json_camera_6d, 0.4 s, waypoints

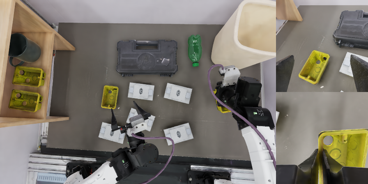R 352 11 720, 0 -39 92, 98 -18 -7, 7. L -56 61 631, -35 -92 19, 93 -31 21, 88. Camera 861, -6 -11 -99
{"right": {"position": [0.352, 0.011, 0.720], "rotation": [-0.196, -0.904, -0.379, 0.981, -0.183, -0.073], "gripper": 0.007}, "left": {"position": [-0.056, 0.061, 0.631], "rotation": [0.135, -0.251, -0.959, 0.928, -0.307, 0.211], "gripper": 0.088}}

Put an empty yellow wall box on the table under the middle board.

{"right": {"position": [0.196, -0.016, 0.678], "rotation": [0.173, -0.897, -0.406, 0.983, 0.186, 0.009], "gripper": 0.000}, "left": {"position": [0.072, 0.109, 0.640], "rotation": [0.278, -0.200, -0.939, 0.957, 0.138, 0.254], "gripper": 0.088}}
